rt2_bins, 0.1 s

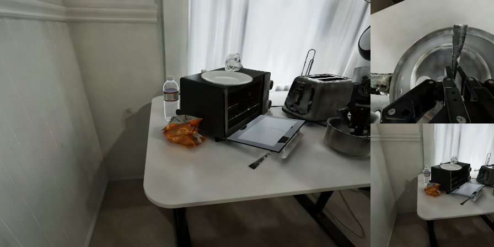R 415 23 56, -28 13 -95, 43 90 0, 7. Camera 18 666 366, 87 -16 -46, -18 -98 1

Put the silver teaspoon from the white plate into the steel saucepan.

0 128 128 128 128 128 128 254
